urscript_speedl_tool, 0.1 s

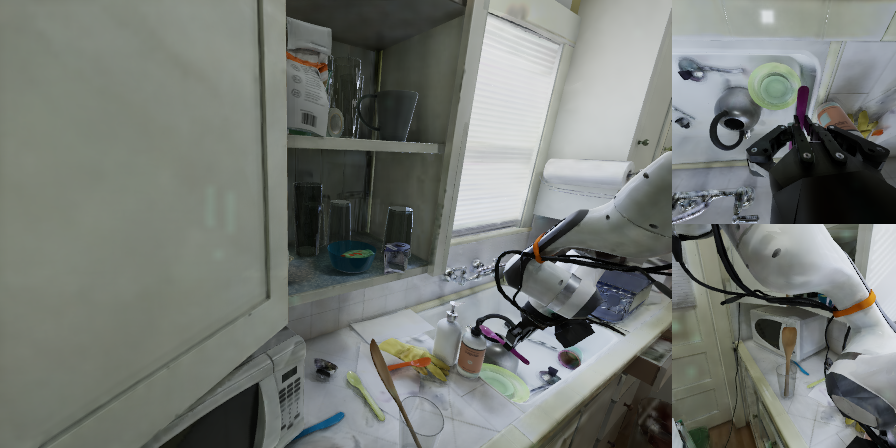R 550 548 700, -19 95 26, -88 -5 -48, 15. Camera 825, 1 27 96, 100 -5 0

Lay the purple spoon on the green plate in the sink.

speedl(in_tool([0.048, 0.003, 0.137, 0.00, 0.00, 0.00]), a=5)
rq_move(254)
